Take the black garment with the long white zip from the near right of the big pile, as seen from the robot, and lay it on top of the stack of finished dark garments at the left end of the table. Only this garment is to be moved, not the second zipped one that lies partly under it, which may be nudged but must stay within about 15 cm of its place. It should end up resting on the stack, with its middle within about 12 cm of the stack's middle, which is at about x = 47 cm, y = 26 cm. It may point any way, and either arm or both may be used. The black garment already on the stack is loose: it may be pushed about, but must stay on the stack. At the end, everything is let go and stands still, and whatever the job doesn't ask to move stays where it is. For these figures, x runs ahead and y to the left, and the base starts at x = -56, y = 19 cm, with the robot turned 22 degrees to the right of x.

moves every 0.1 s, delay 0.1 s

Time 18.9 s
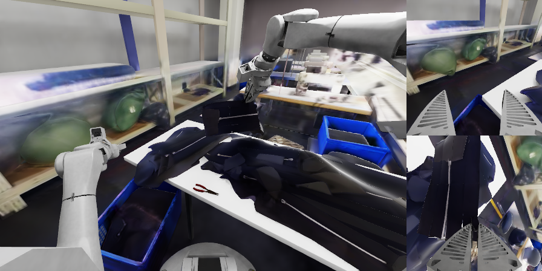C530 R552561445492582557474443578012e597511322 L386612416463546581591502540119e434596272 E500530

B521506520
B521506520
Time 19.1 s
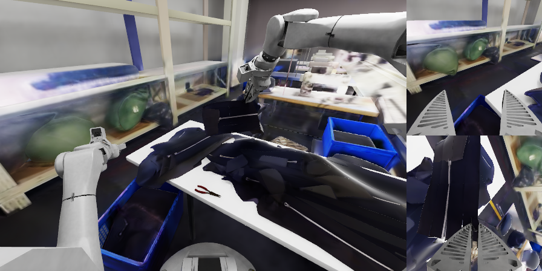C530 R552561445492582557474443578012e597511322 L386612416463546581591502540119e434596272 E500530

B521507520
B521507520
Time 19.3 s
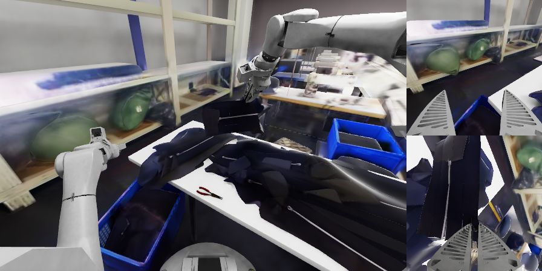C530 R552561445492582557474443578012e597511322 L386612416463546581591502540119e434596272 E500530

B521507520
B521507520
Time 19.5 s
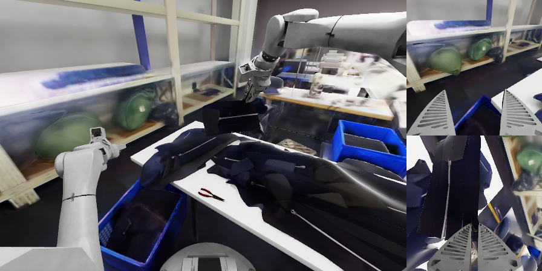C530 R552561445492582557474443578012e597511322 L386612416463546581591502540119e434596272 E500530

B521506520
B521506520
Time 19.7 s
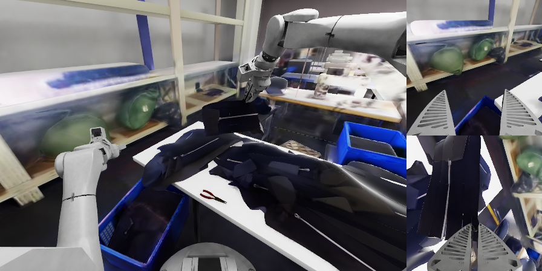C530 R552561445492582557474443578011e597511322 L386612416463546581591502540119e434596272 E500530

B521506520
B521506520
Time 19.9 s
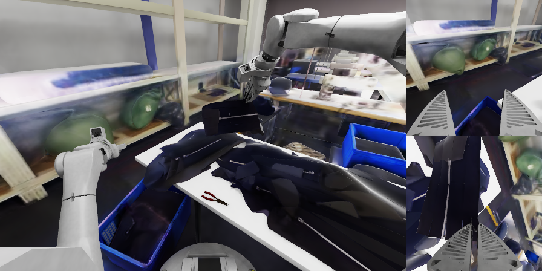C530 R552561445492582557474443578011e597511322 L386612416463546581591502540119e434596272 E500530

B521506520
B521506520
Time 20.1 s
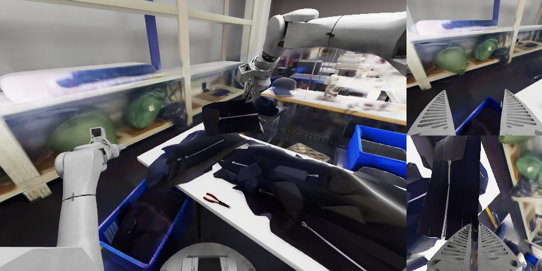C530 R552561445492582557474443578011e597511322 L386612416463546581591502540119e434596272 E500530

B521506519
B521507519
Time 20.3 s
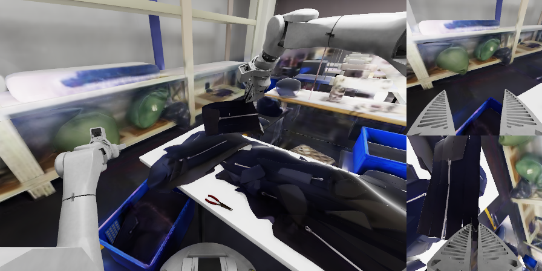C530 R552561445492582557474443578011e597511322 L386612416463546581591502540119e434596272 E500530

B521507520
B521507520
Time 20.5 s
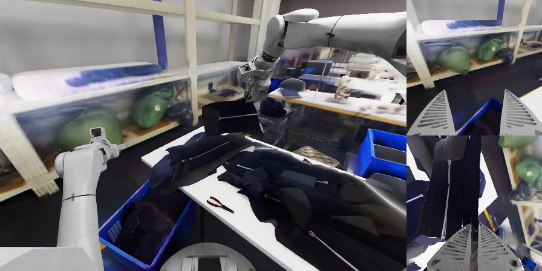C530 R552561445492582557474443578011e597511322 L386612416463546581591502540119e434596272 E500530

B521506520
B521506520
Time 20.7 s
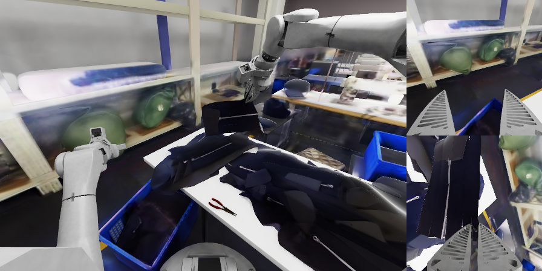C530 R552561445492582557474443578011e597511322 L386612416463546581591502540119e434596272 E500530

B521506520
B516505514
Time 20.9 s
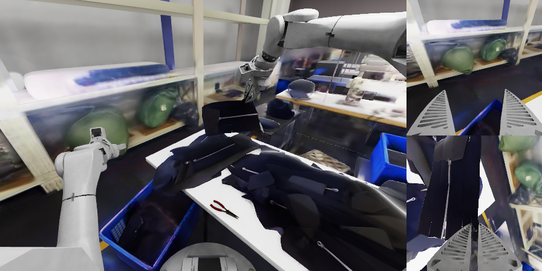C530 R552561445492582557474443578011e597511322 L386612416463546581591502540119e434596272 E500530

B511503509
B507502504
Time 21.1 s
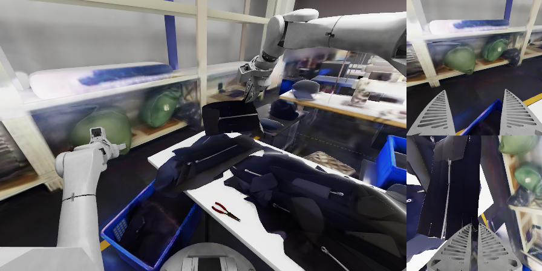C530 R552561445492582557474443578011e597511322 L386612416463546581591502540119e434596272 E500530

hold
hold
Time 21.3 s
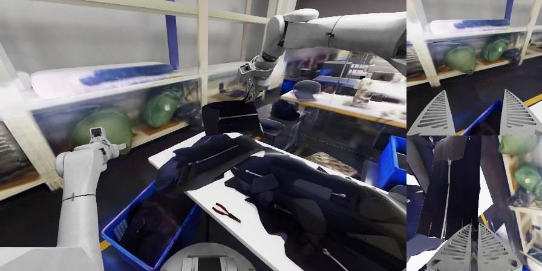C530 R552561445492582557474443578011e597511322 L386612416463546581591502540119e434596272 E500530

R497503507501499500490
R494505513502498500490
